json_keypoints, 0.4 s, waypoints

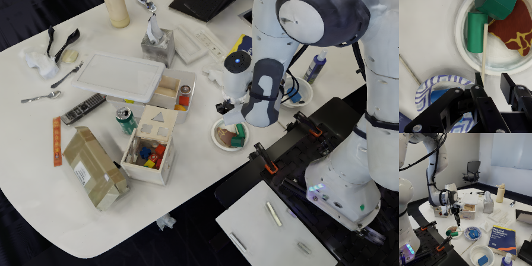R 386 22 100, 3 -16 -99, 47 87 -13, 28. Camera 60 470 978, 35 -30 -89, -63 -78 1
{"arm": {"points": [382.7, 41.5, 217.9, 374.9, 0.7, 102.7, 397.5, 42.7, 96.4]}}

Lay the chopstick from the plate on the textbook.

{"arm": {"points": [386.9, 28.8, 146.3, 377.9, -13.1, 31.6, 401.3, 29.4, 24.7]}}
